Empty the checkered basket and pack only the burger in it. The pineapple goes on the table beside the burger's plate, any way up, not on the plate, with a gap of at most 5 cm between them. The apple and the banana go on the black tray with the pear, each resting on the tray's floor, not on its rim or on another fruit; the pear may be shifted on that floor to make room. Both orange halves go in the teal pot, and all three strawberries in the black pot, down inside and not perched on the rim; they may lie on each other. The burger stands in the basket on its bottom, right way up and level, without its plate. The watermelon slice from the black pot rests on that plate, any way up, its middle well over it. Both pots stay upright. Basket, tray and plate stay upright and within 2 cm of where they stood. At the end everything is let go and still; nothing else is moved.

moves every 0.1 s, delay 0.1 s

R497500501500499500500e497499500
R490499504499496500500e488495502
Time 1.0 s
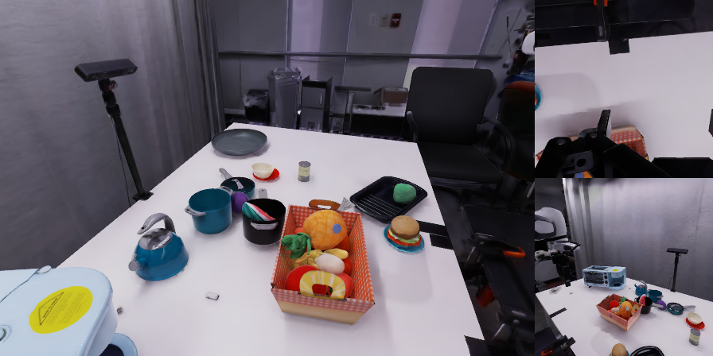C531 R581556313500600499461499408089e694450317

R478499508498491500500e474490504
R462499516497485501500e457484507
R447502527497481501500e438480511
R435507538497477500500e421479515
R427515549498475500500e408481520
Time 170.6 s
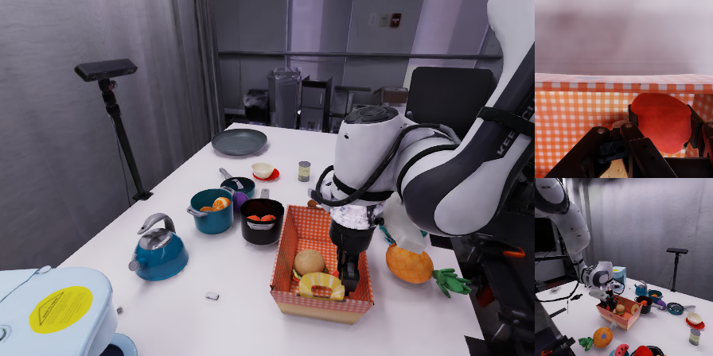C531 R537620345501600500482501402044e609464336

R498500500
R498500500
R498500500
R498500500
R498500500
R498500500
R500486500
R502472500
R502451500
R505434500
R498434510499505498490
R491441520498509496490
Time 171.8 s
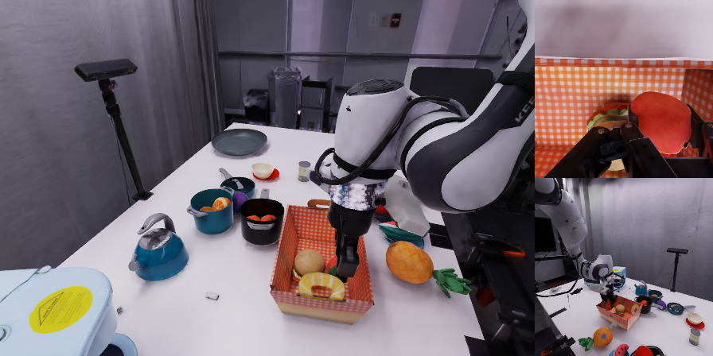C531 R535607345499600501482500402044e614460335

R483464530497514495490
R475484535497516494490
R469500537496517494490
R466509537496518493490
R463513537496518493490
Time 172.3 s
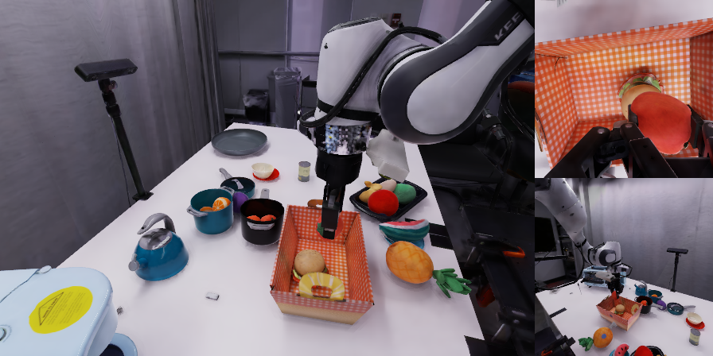C531 R529592357502600499466500406044e620456337

R462514537496518493490
R460514537496518493490
R460513537496518493490
R461513535496517494490
R461513535495518494490
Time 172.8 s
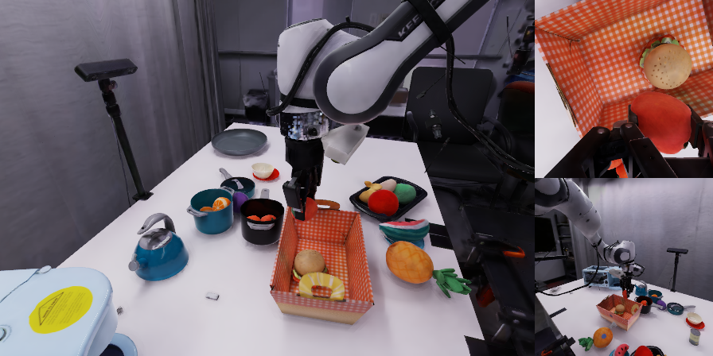C531 R519593371507600495445500416044e610464342

R461514536495518494490
R464515534495517494490
R463518534496516494490
R462521535496517494490
R462522534496517494490
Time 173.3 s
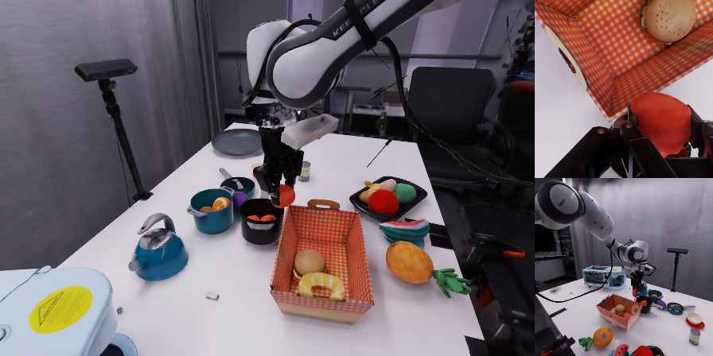C531 R508594384511599490429501430044e601476348

R468535528496513495490
R474547522496510496490
R482543513496506497490
R490541505497504497490
R496536499497502498490
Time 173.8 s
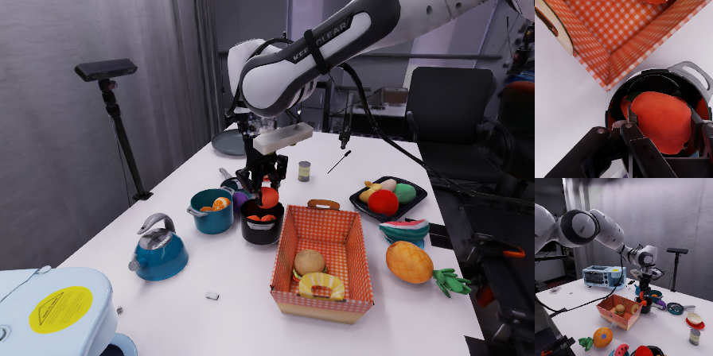C531 R500604393513598487420503440044e593492354

R500532494497502499490
R503530492497502499490
R501524494497502500490
R500520495
R500516496
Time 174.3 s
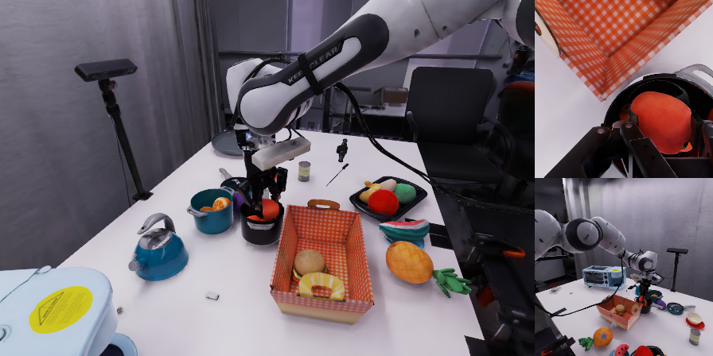C531 R501611392515598486420504440044e591496354

R499514497
R499513497498501501514
R499513497498501501513
R500514497498501501513
R501514497498501501508
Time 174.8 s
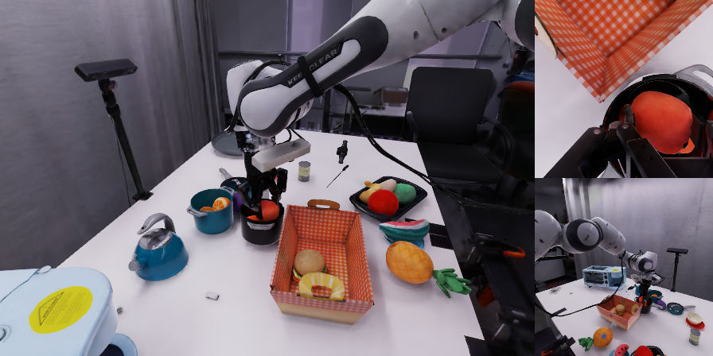C531 R501611391515598486420503440053e591497354

R502505499
R502493501
R499475504
R497462506
R497443506
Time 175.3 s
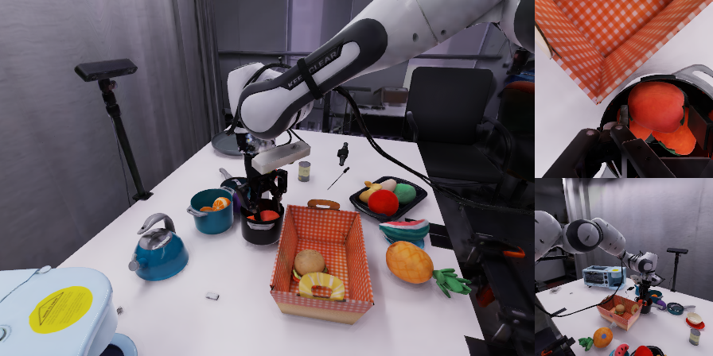C531 R500611391513598486419502441057e591496354

R500431505
R501429504498500498531
R502432504499500497531
R504455504499501497529
R505476504500501497520
